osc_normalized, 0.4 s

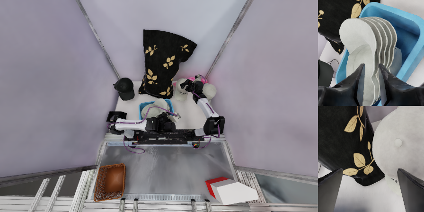R 449 -213 274, 93 28 -26, 11 -85 -52, 83. L 127 -5 298, 84 -33 -43, -54 -55 -63, 21. Camera -166 17 955, 49 3 -87, 1 -100 -3

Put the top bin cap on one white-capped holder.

[0.000, 0.000, 0.000, 0.000, 0.000, 0.000, -1.00, 0.015, -0.017, -0.018, 0.014, 0.008, -0.014, 0.53]
